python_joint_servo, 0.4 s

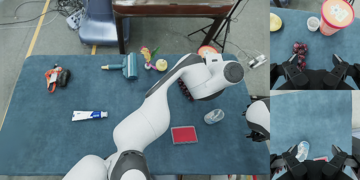R joints -20 -8 -16 -145 -3 137 21, 365 -510 190, 0 0 -100, -99 16 0, 85. L joints -37 87 -73 -21 93 113 -109, 631 -387 143, 44 -12 -89, 2 -99 14, 85. Camera 239 -27 856, 41 -1 -91, -2 -100 0
right.servo_j([-0.348, -0.141, -0.278, -2.533, -0.055, 2.399, 0.366])
right.gripper.move(0.085)
left.servo_j([-0.640, 1.520, -1.281, -0.368, 1.622, 1.975, -1.909])
left.gripper.move(0.085)

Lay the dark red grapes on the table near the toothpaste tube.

left.servo_j([-0.332, 1.398, -1.145, -0.934, 1.587, 2.073, -2.143])
